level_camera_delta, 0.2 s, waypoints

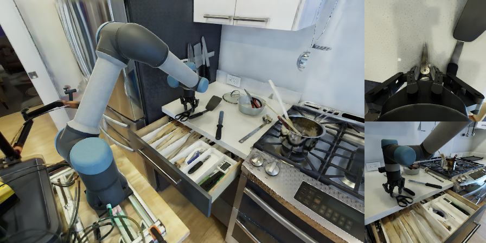R 29 619 1018, 0 100 0, 83 0 -56, 46. Camera 641, -2 58 82, 100 3 0

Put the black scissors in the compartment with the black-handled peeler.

R499504499500500500501
